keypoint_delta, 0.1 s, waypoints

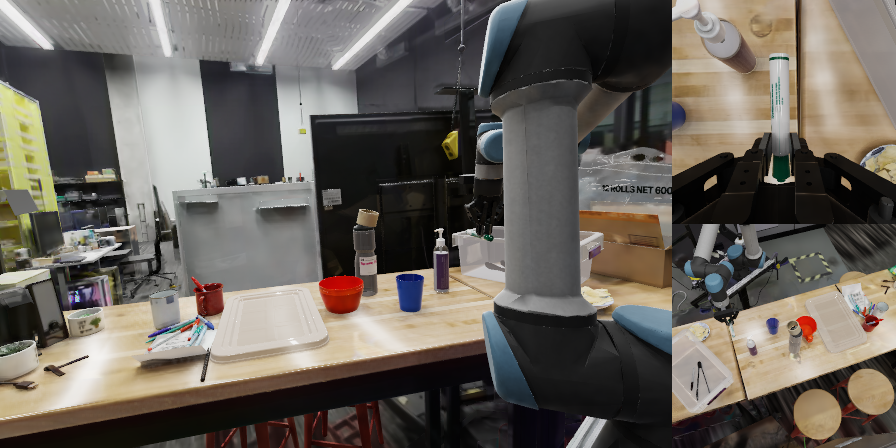R 432 163 954, -2 99 14, 98 -1 17, 16. Camera 382, -1 13 99, 100 6 0

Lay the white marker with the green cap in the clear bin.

R544496527514501500482501494
